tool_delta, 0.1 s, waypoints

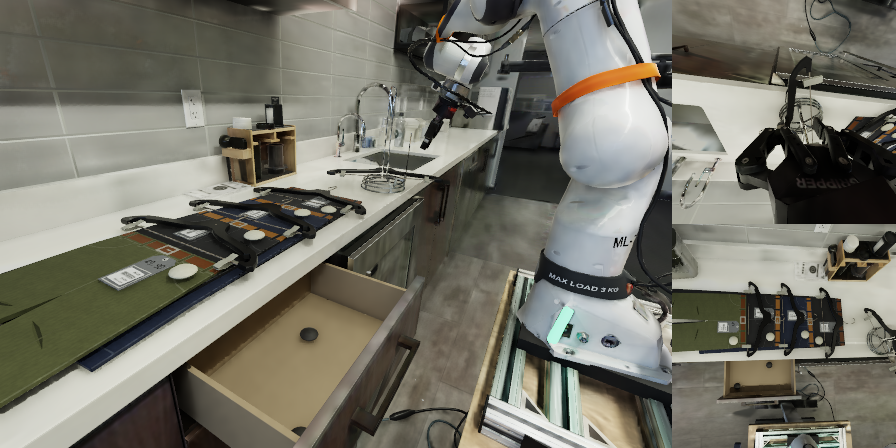R 324 163 1175, -33 94 13, -41 -1 -91, 46. Camera 523, 1 37 93, 100 -3 0

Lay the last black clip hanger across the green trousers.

R490490503501499499499
